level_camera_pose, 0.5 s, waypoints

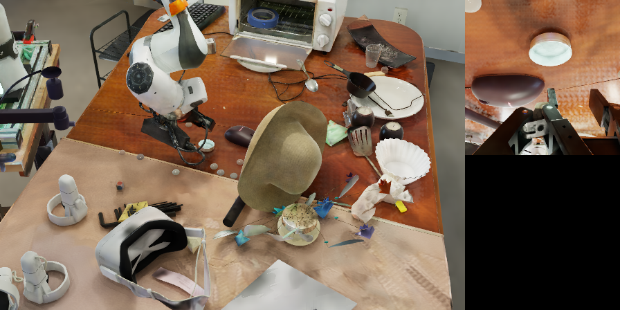R -79 952 1248, 37 78 51, -81 0 59, 41. Camera 1009, 0 65 76, 100 0 0
R480738562537578551419500559041

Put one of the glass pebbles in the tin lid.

R468737579502600501419501559041
